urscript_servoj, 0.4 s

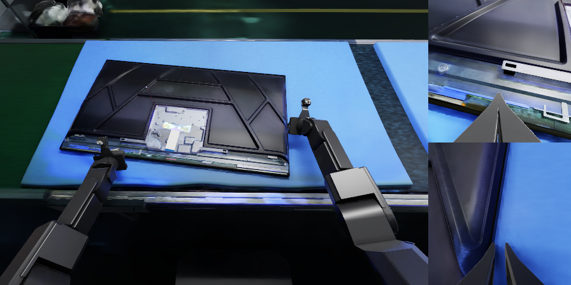R joints -40 12 19 -44 -33 -1 46, 640 -217 48, 58 18 -80, 4 -98 -19, 12. L joints 17 -48 -32 68 58 8 -12, 507 476 59, 83 7 -56, 10 -100 1, 0. Camera 141 98 806, 48 1 -88, 1 -100 0
servoj([-0.7010, 0.2021, 0.3380, -0.7746, -0.5692, -0.0127, 0.7990]) # right
rq_move(225) # right
servoj([0.3000, -0.8460, -0.5667, 1.1812, 1.0197, 0.1335, -0.2166]) # left
rq_move(255) # left

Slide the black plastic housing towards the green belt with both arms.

servoj([-0.6944, 0.1654, 0.3508, -0.7933, -0.5703, -0.0053, 0.7995]) # right
rq_move(217) # right
servoj([0.3023, -0.8531, -0.5660, 1.1580, 1.0319, 0.1152, -0.2284]) # left
